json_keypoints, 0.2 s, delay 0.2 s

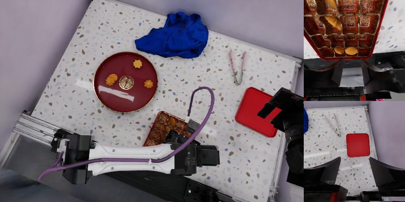R 362 -348 262, 75 -24 -61, -19 -97 15, 89. L 120 -94 93, 11 -2 -99, -11 -99 1, 50. Camera 153 0 757, 20 8 -98, 35 -94 0
{"right": {"points": [271.5, -319.1, 335.9, 372.0, -294.6, 254.2, 351.6, -400.6, 270.2]}, "left": {"points": [106.2, -91.5, 212.3, 116.2, -128.9, 93.4, 123.6, -58.9, 92.9]}}

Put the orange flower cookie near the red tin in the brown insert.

{"right": {"points": [271.5, -319.1, 336.0, 372.1, -294.6, 254.4, 351.6, -400.7, 270.4]}, "left": {"points": [194.2, -9.2, 242.6, 198.2, -51.5, 124.9, 227.5, 12.9, 124.1]}}
